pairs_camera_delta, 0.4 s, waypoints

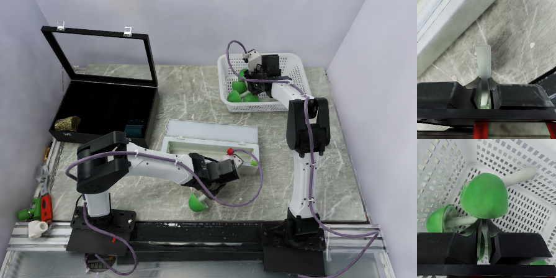R 171 -213 1132, -33 -27 90, 86 -47 18, 9. L 11 175 945, 25 20 95, 73 60 -32, 10. Camera 939, 2 -50 -87

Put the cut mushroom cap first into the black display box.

R: position x=-3 y=-4 z=-13 rotation rx=-2.1 ry=+0.3 rz=+0.3 grip=-5 | L: position x=-11 y=-11 z=-22 rotation rx=-0.5 ry=-2.2 rz=+1.3 grip=-7
